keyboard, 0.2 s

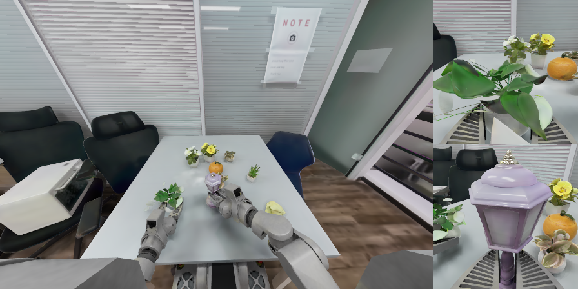R -22 527 395, -57 41 71, 78 1 63, 24. L -215 574 382, 2 26 97, 100 1 -3, 71. Base. Camera 632, 0 53 85, 100 0 0

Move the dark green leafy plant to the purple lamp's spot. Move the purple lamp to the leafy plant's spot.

R> a29 w8 q4 x11 L> d11 r1 s16 e2 x10
